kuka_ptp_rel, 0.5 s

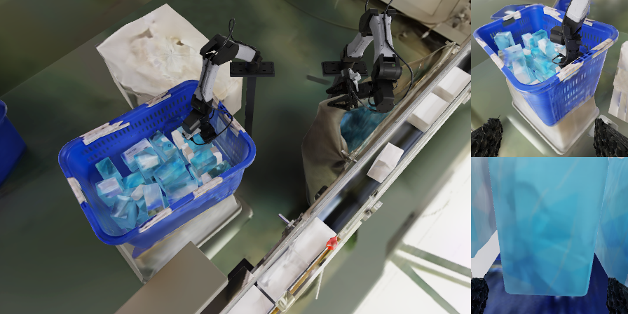R joints -38 133 68 -23 -1 17, 289 -447 -199, 4 -2 -100, -83 -56 -2, 81. L joints -3 108 102 -74 70 89, 366 43 202, 0 -94 -33, -98 6 -17, 64. Camera 1169 -313 1303, -46 1 -89, 1 100 0

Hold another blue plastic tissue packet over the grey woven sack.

R: PTP_REL {A1 -0.04, A2 7.11, A3 3.96, A4 0.75, A5 -0.05, A6 0.03}
R: GRIP(82.2)
L: GRIP(63.6)
